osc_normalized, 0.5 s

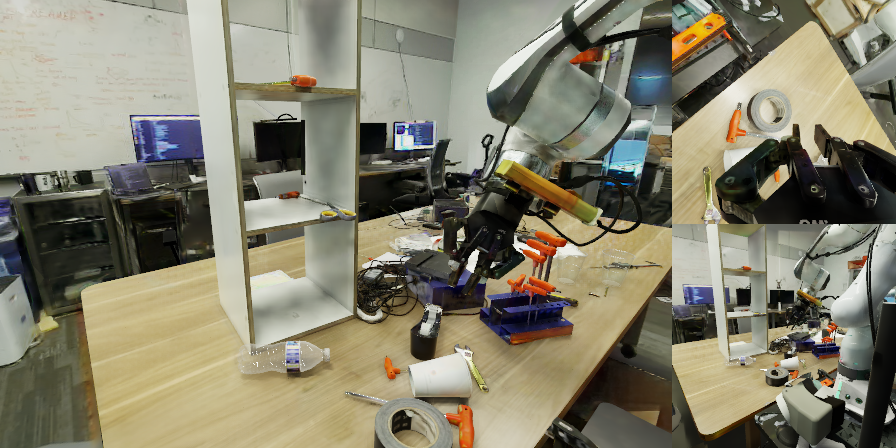R 366 7 294, 2 58 -82, 61 64 47, 19. Camera 86 453 536, 78 -56 -28, -59 -81 0

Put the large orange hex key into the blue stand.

[0.028, -0.011, -0.271, 0.254, 0.053, -0.521, 0.52]
